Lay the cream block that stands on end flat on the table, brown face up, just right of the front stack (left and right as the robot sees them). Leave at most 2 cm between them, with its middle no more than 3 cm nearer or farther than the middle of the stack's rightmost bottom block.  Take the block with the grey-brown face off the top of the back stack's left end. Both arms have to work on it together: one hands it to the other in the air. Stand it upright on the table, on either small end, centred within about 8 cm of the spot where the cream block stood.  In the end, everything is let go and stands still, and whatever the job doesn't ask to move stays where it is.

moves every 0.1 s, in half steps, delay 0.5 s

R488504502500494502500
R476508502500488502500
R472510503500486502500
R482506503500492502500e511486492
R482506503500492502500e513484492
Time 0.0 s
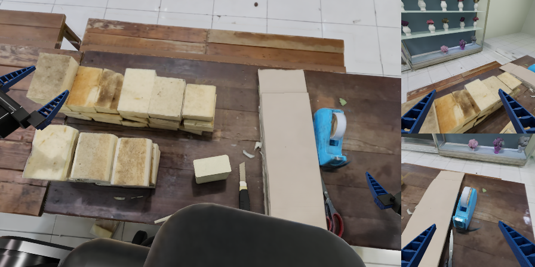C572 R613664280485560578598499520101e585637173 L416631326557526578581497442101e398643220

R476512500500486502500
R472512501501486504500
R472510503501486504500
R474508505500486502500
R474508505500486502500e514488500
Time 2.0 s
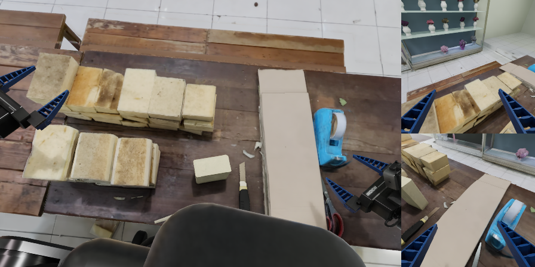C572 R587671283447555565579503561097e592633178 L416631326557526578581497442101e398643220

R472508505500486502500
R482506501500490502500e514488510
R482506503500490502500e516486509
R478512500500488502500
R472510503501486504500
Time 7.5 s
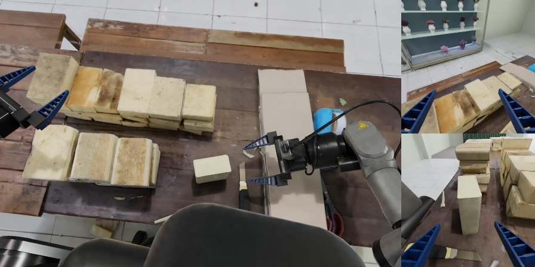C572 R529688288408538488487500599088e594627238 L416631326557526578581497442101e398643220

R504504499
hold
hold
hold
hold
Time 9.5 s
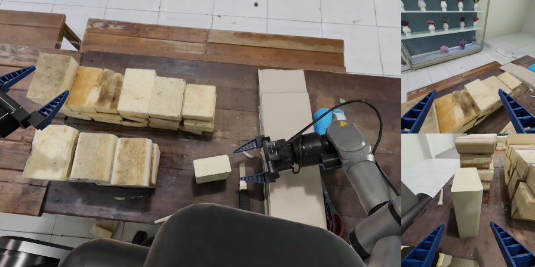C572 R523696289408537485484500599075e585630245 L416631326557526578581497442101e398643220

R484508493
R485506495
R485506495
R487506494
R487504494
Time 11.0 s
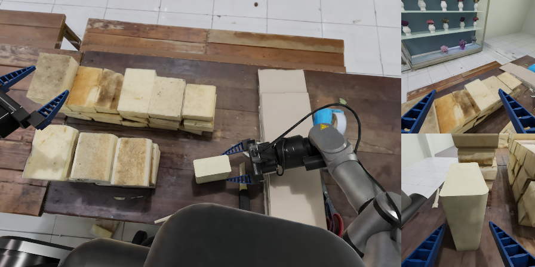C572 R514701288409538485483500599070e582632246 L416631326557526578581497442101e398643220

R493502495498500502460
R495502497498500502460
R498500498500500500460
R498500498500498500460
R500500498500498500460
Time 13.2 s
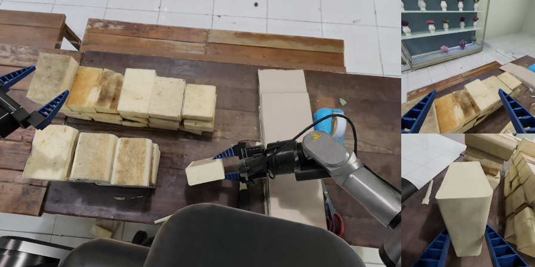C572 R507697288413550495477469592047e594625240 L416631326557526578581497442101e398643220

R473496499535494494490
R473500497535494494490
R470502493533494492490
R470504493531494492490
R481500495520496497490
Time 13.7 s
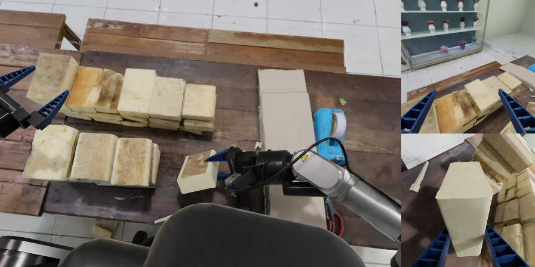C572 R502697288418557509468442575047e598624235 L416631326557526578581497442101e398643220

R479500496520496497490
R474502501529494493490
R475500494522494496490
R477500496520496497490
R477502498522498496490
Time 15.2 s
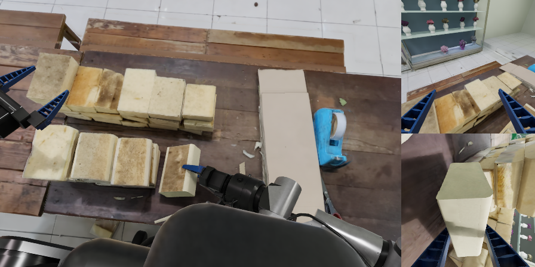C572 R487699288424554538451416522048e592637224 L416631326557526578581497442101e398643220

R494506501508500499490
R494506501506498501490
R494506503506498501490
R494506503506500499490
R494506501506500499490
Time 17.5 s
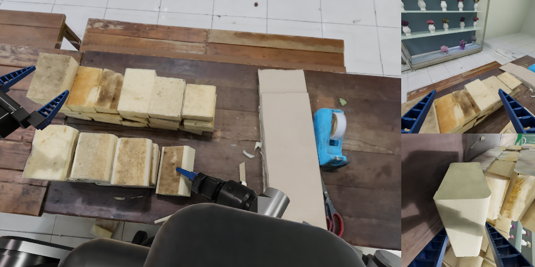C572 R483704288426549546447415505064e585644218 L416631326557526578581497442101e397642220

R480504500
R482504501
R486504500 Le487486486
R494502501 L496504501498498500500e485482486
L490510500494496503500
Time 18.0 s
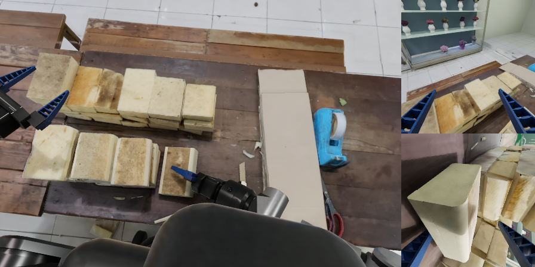C572 R482705288425549545447415505100e585644219 L416632326557526578581497441101e396641218

R508500501 L484514503491494506500
R512500500 L481516505489492506500
R514500500 L479516506489490506500
R512500498 L478516504489492506500
R516498497 L478518504489492506500
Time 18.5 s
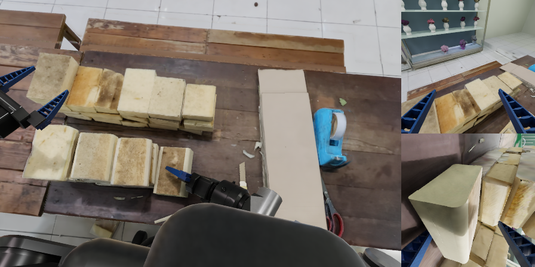C572 R479706288425549545448415505100e582646218 L415632326556527578582496442101e394639216

R518494497 L476520504487490506500
R518492497498500500500 L478518504489492506500
R518492497 L481516505489492508500
R518492497498502500500 L481516505489492506500
R516486499496504501500 L485514505491494506500
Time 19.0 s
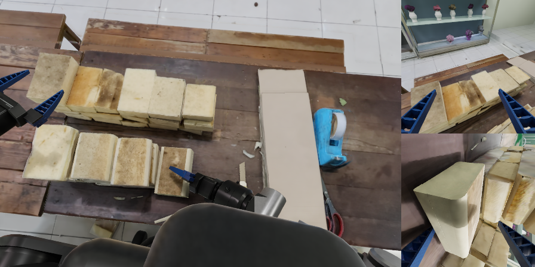C572 R482706288425549545448415505100e584645218 L410636327549537579586495449101e391635215

R516480499492504503500 L482516503491494506500
R518476499492504503500 L484516503491494506500
R518476499494504501500 L484516503491494504500
R516474499492504501500 L484516503491494504500
R518476499492504503500 L482516503491492506500
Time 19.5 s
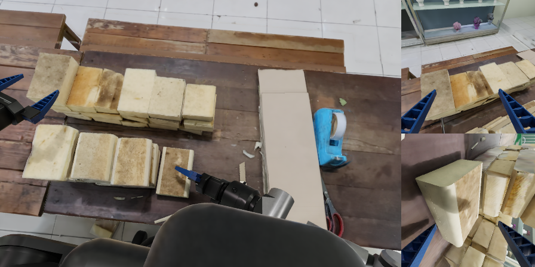C572 R486704287426549545448415507100e588642218 L404641328540548578590494457101e387631216

R517476503492506503500 L482516503491494506500
R515476503491508504500 L482516503489494506500
R515472503489508504500 L480518503489492506500
R517474503489506504500 L482518503489494506500
R515474503489506504500 L482518503489494506500
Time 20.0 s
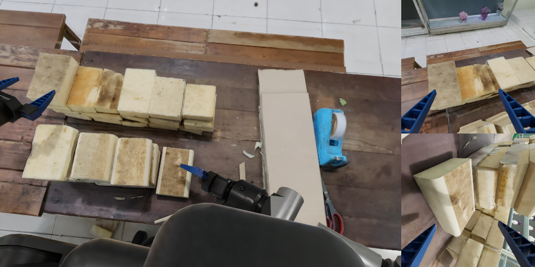C572 R489699287426551544450415514100e592640216 L400644329533556576593494463101e385628217

R511482504492504501500 L488510502493496505500
R509480505492506503500 L489512504492494503500
R513480506489508504500 L483518505489492504500
R513476506487508504500 L481518505489494506500
R514476508487508504500 L481516505489494506500
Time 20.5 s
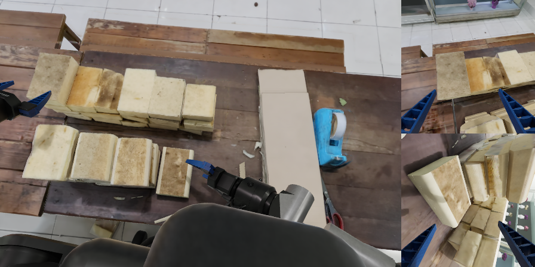C572 R494692288427553544454415526100e595637214 L394649329524565572596496472101e382624219

R512476508491506504500 L482516503489492506500e486470511
R513476506488506502500 L487512504493494505500e485470509
R515476505487508504500 L486514502493496505500
R514472510489508504500 L486516502491496504500
R516474507487508504500 L488514502492496503500
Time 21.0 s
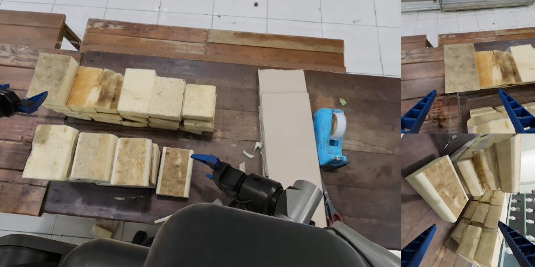C572 R497687289428555543459417538100e597635213 L389653330516573567598498479101e379620223

R512478508491506504500 L492508503494496503500
R512480508490508502500 L498504502
R511476506487508504500
R514472508487508504500 Le495484495
R516474509488508502500 Le493484495
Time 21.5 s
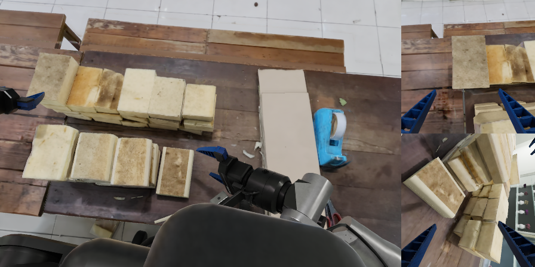C572 R500681290429557541465421551100e599632214 L384657331509578562599500485101e377615226

R511478506492506503500
R511478506491506504500
R513476506487508504500
R514472510487508504500
R514476508489508504500
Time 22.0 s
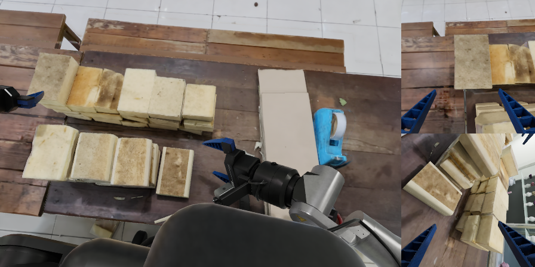C572 R503675292430560539472427562100e601630216 L383657331508579560599501486101e376613227

R512478508490506502500
R511482504490506502500
R509480506492506503500
R509484505492504503500
R509484505492504501500
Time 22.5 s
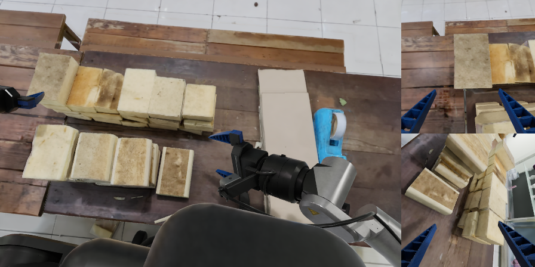C572 R506670293430561537480433572100e603626218 L384657331508580560599501486101e376613227

R511488506492506501500
R507488507494504501500
R507490503494504501500
R507490505
R507490503496502501500
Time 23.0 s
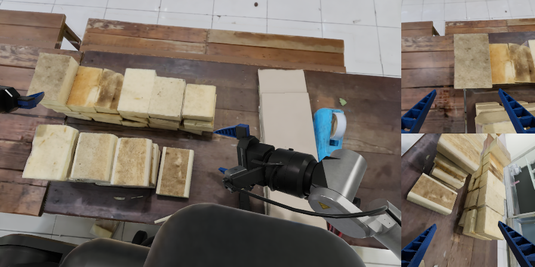C572 R509665294430562535485440578100e605624220 L384657331508580560599501486101e376612227

R504494501
R505494503498502500500
R507494503496504501500
R507492505494504501500
R507490503494502501500
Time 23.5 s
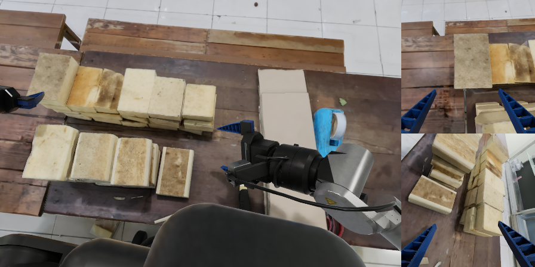C572 R510663295430563534489444582100e605622221 L384657331508580560599501486101e376612227

R507490505496504501500
R507492505496504501500
R507492503496502501500
R507492505496504501500
R507494505
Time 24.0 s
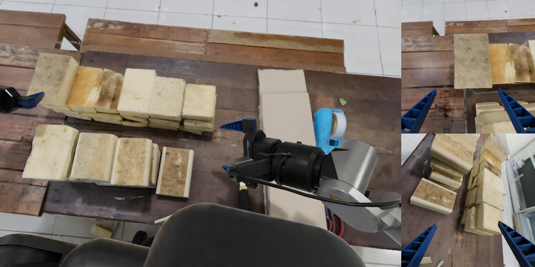C572 R511661295430563533491447584100e606621222 L384657331508580560599501486101e376612227

R502498502
hold
hold
hold
L505514505
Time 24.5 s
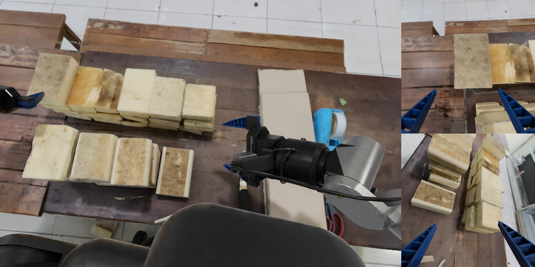C572 R512659296430564533494450586100e606619222 L384657331508580560599501486101e376612227

L510526512
L516538522
L519546527
L517550529
L513544530
L510526521
L507520519
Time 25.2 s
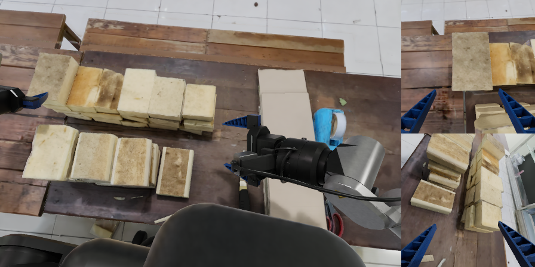C572 R512659296431564533494450586100e606619222 L385661333507580560599501486101e376613228

L504522522
L503522518
L505516515
L504510511
L504508509
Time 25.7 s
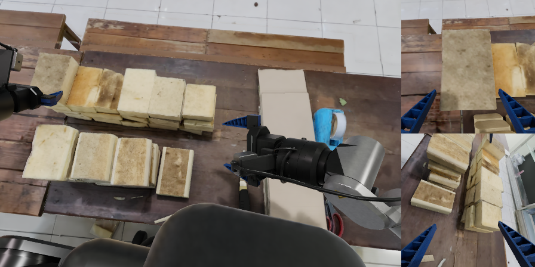C572 R512659296431564533494450586100e606619222 L388672339508580560599501486101e378618233

L502508510
L501508508
L503506508
L503506508
L504506509
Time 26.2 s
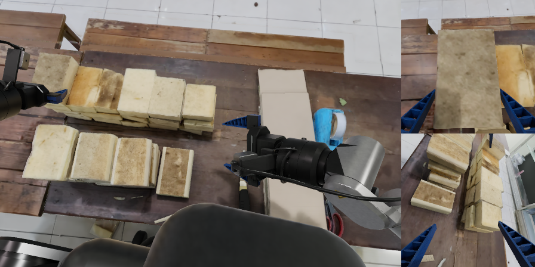C572 R513659296431564533494450586100e606619222 L388676342508580560599501486101e379620237

L501504508
L503502504502500500460
L502500502502500500460
L502500502500500500460
L500500502500500500460
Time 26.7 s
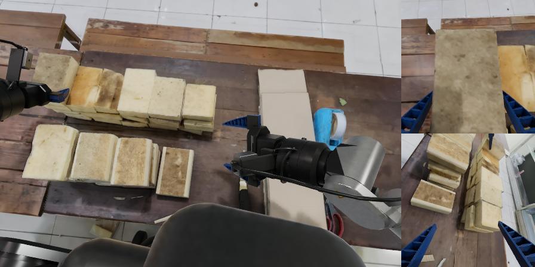C572 R513659296431564533494450586100e606619222 L388678344508580560599501486101e380621238

L500500500500500500460
L500500500500500500460
hold
hold
hold
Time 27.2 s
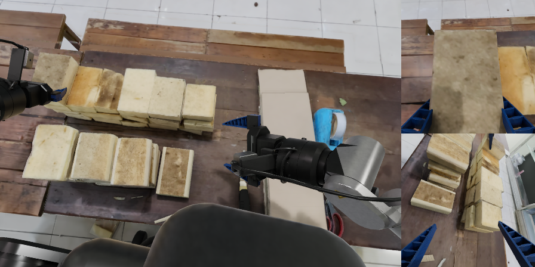C572 R513659296431564533494450586100e606619223 L389679345508579560599501486081e380621238

hold
R499496504494502503500 L502488500
R497492507491504504500 L504476499
R496488511492506503500 L502468502504502499490
R496488511492506503500 L502468500
R498492511494504503500 L502478498
R496490511494504503500 L506480499502502500490
R496488511491506504500 L511478496504502497490
R494486513491506504500 L514474498506502497490
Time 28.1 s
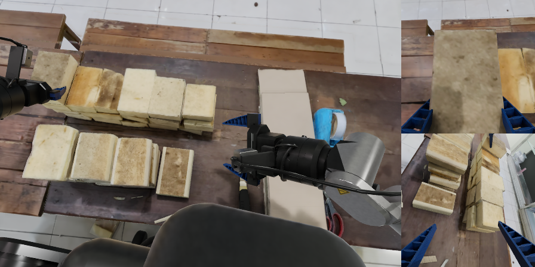C572 R512658296430565531497454589100e606619224 L389676345508579560599501486081e380620239

R494488513492506503500 L513474496
R494488511492506503500 L515476495504502497490
R496488511491506504500 L516474497506504497490
R497492509494504503500 L508484497
R497492509494504503500 L511486496504502497490
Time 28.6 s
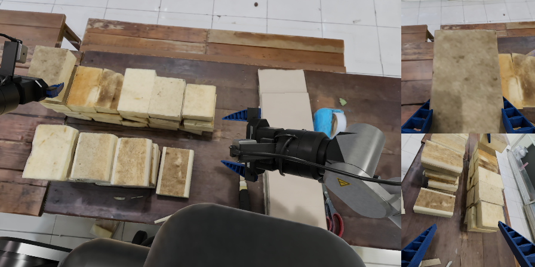C572 R511656298430565529502461592100e605618227 L391669344510577563599500485081e379619237

R496490511491504504500 L521486494505502495490
R494488513491504504500 L525484493507502495490
R494488513492506503500 L525484493505502495490
R494488509492506503500 L523484494506504497490
R495490509492506503500 L523484494508504497490
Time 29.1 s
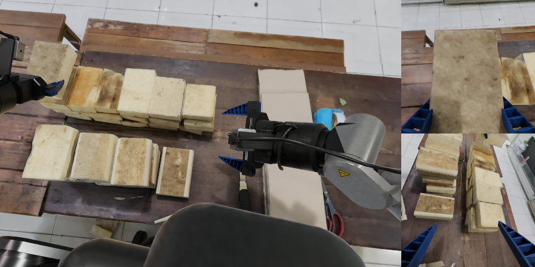C572 R510654300430566528507467594100e604618231 L394664343513575565598499482081e378618235

R495490509491504504500 L523484494507502495490
R497494507494502503500 L515490495
R495492509494504503500 L516492497504502497490
R495490509492506503500 L522490496506504497490
R494490509492504503500 L527488493507504495490
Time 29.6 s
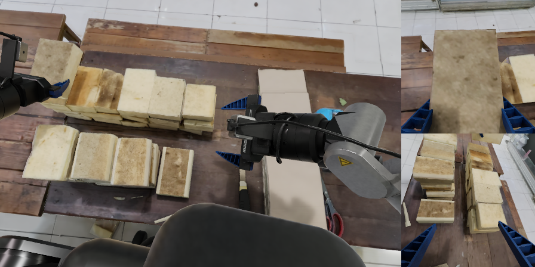C572 R509651303429566526513475596100e602617235 L401660342517571568598496480081e379620232

R494492509491504504500 L527490491507504495490
R495490509491506504500 L527490493507504495490
R495490509492506503500 L527490493507502495490
R494490509492504503500 L527490493507502495490
R495492509492504503500 L521492494506502497490
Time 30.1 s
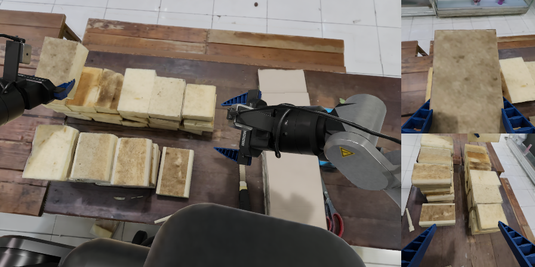C572 R509650304429566525517482597100e601616238 L406657340521567571597494477081e380622229

R495492509492504503500 L519494495506502497490
R495492507492504503500 L525494493505504495490
R495490509492506503500 L527496491505504495490
R495490509492506503500e488506512 L529496493507504495490e514520487
R494490509492504503500e486506515 L529496493508504497490e516522487
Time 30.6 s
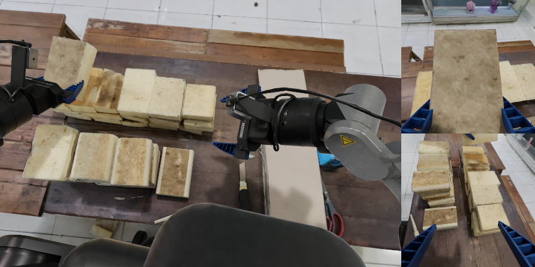C572 R508647306428566523522490597100e600615241 L413655339526562574596491474081e381625225

R494490511491504504500 L529494493507504495490
R496488511491506504500 L529492493507504495490
R495490509494504503500 L525496492505502495490
R495492507494504503500 L525496493506502497490
R495490507492506503500 L527498493506504497490
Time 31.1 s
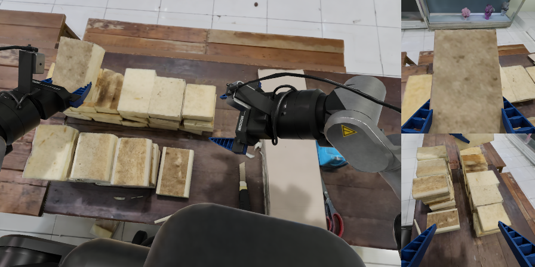C572 R507646308428566521526498597100e598615243 L419654337530557576595490470081e384628222

R494490509491504504500 L529496491505504495490
R494490509491504504500 L529496491505504495490
R494490509492506503500 L529496493507504495490
R495492507492504503500 L529498493507502495490
R495492509491504504500 L529498491505502495490
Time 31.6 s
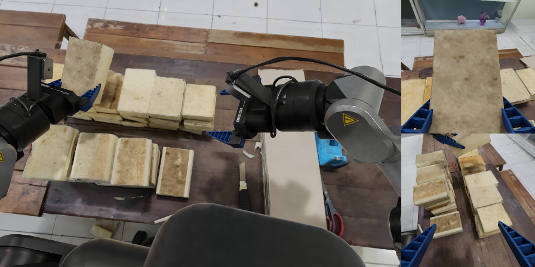C572 R506643310427565520531505595100e596614246 L426652335534551579594488467081e387632220

R495492509492504503500 L525496492505504495490
R493490507492504503500 L523496492506504497490
R495492507491506504500 L527498491505504495490
R495490509492504503500 L531498492507504495490
R495490509492504503500 L531498490507502495490
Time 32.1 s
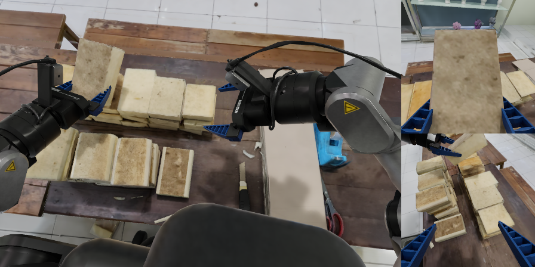C572 R505641312426565518534513593100e594613249 L434651334538545580592486464081e390635217

R494490509491506504500e498482511 L529498491507502495490
R493492507491506504500e498482511 L529498491505504495490
R498492511492506501500 L529498491505504495490
R497492509494504503500 L525496493506504497490
R495490507492502503500 L525498493505502495490
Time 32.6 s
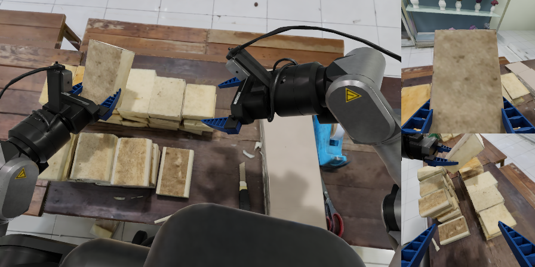C572 R504639314425564517538521590100e593612251 L440651332542539582590485460081e393637214

R494490509491504504500 L527498493507502495490e522514488
R494488509492506503500 L529498491505504495490
R495492507492506503500 L529498491505504495490
R495492509492504503500 L529496491507504495490
R494492509491504504500e496482511 L529498491505504495490
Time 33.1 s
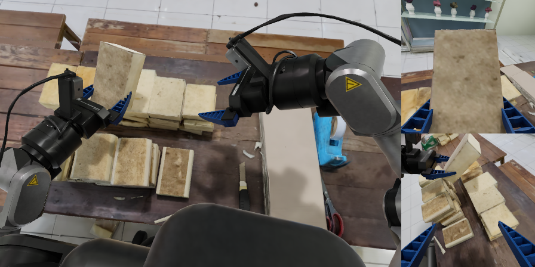C572 R503637315424564515541528587100e592609253 L447650330546533582589484456081e397640211

R493490507491504504500e497480509 L529498491505504495490
R498492511494506501500 L525498492505502495490
R498490511492506501500 L525500492505502495490
R495490509492504503500 L529498491507504495490
R494490509491504504500 L529498491505504495490
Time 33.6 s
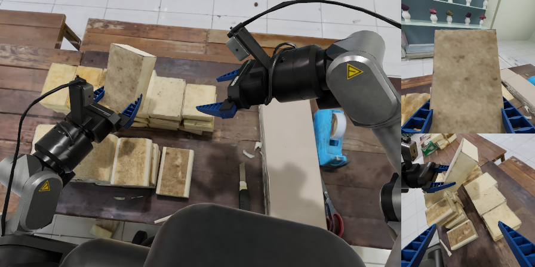C572 R502635317423563514544536582100e590608256 L454649328550527582587484453081e401642209

R494490509491506504500 L527500491505502495490
R494490509492506503500 L527498491507502495490
R495490507492504503500 L527502491505504495490
R495492507492504503500 L525502492503504495490
R495492507492504503500 L521500492503502495490e511506496
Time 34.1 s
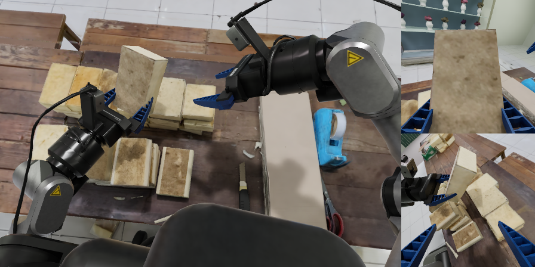C572 R501632319423562512547543577100e589604258 L461649326553520582585484449081e404643207

R495492507492504503500e497482507 L517498495e513506496
R494492509492504503500e499480506 L515500495501502496490
R498492511492506501500 L517498495506504497490
R497492509492506503500 L515500495e506502499
R495492507494504503500 L513500496502502498490e511506496
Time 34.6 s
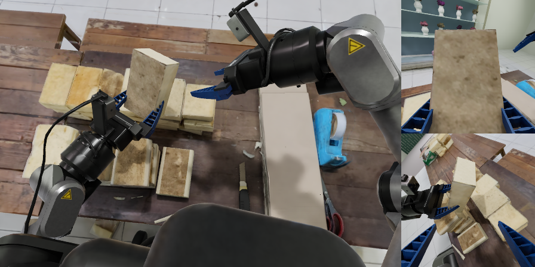C572 R500630321422561511549549572100e587603260 L468648324556514582582484446081e405644206

R495494507494504503500 L512496498
R495494505494502503500 L512498498501500496490
R497494505494502503500 L512498498
R497494505 L510500498504502497490
R497494505496502501500 L509498496e489496504
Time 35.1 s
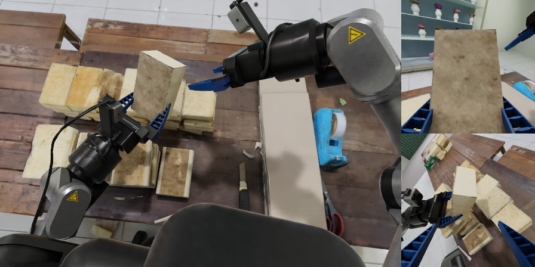C572 R499628323421560511551555566100e586600261 L472648323558510581581484444081e406645205

R496494503494502501500 L508502497
R495494505494504503500 L504498499
R495494507494504503500e500486502
R495494507494504503500e499484504
R500494510494504501500
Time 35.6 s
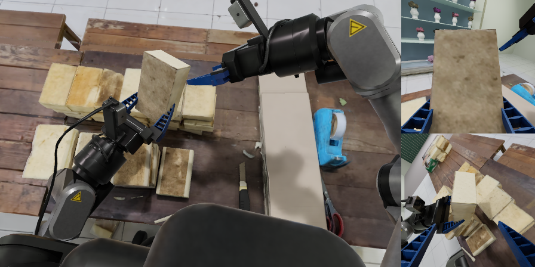C572 R498627324420559510551558563100e585599262 L475648322559507581580484443081e407645205

R497492509494504503500
R495492507494504503500
R497494505
hold
hold
